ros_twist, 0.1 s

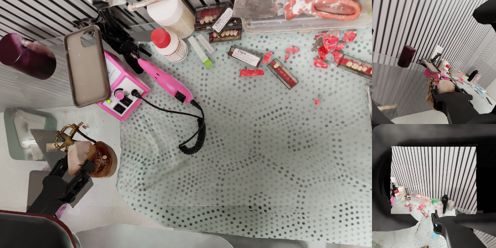R 241 -426 234, 76 29 -58, 37 -93 1, 66. L 149 225 77, 83 -43 -34, -25 -85 47, 60. Camera 158 -200 727, 9 32 -94, 4 -95 -32

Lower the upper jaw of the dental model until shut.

right_twist: {linear: {x: 0.000, y: 0.000, z: 0.000}, angular: {x: 0.00, y: 0.00, z: 0.00}}
right_gripper: {position: 0.066}
left_twist: {linear: {x: -0.004, y: -0.005, z: -0.031}, angular: {x: 0.46, y: -0.37, z: -0.02}}
left_gripper: {position: 0.056}
